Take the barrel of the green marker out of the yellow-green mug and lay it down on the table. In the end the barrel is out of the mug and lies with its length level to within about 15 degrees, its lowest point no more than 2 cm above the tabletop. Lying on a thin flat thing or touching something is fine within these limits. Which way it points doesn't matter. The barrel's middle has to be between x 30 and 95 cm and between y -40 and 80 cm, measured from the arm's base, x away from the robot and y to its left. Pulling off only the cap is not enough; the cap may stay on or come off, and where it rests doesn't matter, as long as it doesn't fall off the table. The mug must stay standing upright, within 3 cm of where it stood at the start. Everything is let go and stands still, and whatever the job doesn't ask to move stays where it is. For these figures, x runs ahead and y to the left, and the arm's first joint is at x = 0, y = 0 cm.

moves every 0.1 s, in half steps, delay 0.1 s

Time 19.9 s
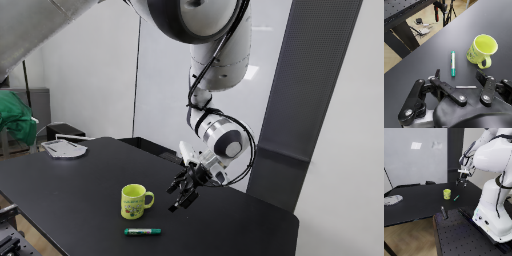C516 R494608394437577488482500598088e489474328

hold
hold
hold
hold
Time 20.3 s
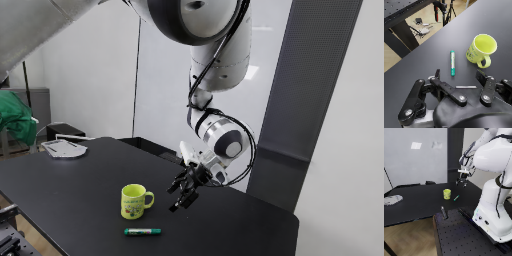C516 R495608394437577488482500598088e489474328

done
